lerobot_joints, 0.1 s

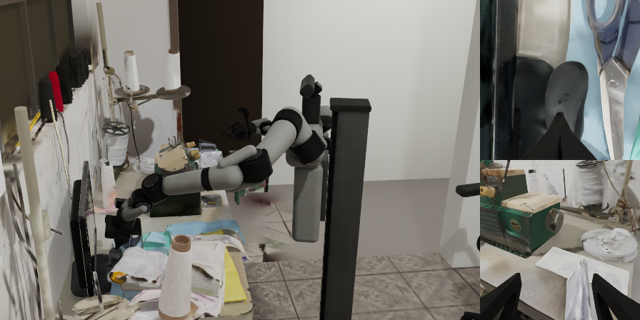R joints 42 65 63 -91 69 3 -82, 393 -508 146, 73 68 -7, 69 -73 0, 61. L joints -54 65 -51 -82 17 19 -50, 582 380 66, 38 -19 -91, -86 -44 -27, 0. Torso joints 528. Base. Camera 20 1675 834, 14 -93 -34, -99 -15 0
{"right_j1.pos": 41.7, "right_j2.pos": 64.9, "right_j3.pos": 62.9, "right_j4.pos": -91.0, "right_j5.pos": 69.2, "right_j6.pos": 3.0, "right_j7.pos": -82.5, "right_grip.pos": 67, "left_j1.pos": -54.1, "left_j2.pos": 64.8, "left_j3.pos": -51.5, "left_j4.pos": -82.5, "left_j5.pos": 16.8, "left_j6.pos": 19.3, "left_j7.pos": -49.6, "left_grip.pos": 0, "t1.pos": 527.9, "forward.pos": 0.0, "left.pos": 0.0, "turn_left.pos": 0.0}

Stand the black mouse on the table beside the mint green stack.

{"right_j1.pos": 41.7, "right_j2.pos": 64.9, "right_j3.pos": 62.9, "right_j4.pos": -91.0, "right_j5.pos": 69.2, "right_j6.pos": 3.0, "right_j7.pos": -82.5, "right_grip.pos": 68, "left_j1.pos": -53.1, "left_j2.pos": 62.7, "left_j3.pos": -48.6, "left_j4.pos": -77.6, "left_j5.pos": 17.9, "left_j6.pos": 15.8, "left_j7.pos": -56.4, "left_grip.pos": 0, "t1.pos": 527.9, "forward.pos": -0.1, "left.pos": 0.0, "turn_left.pos": 0.0}
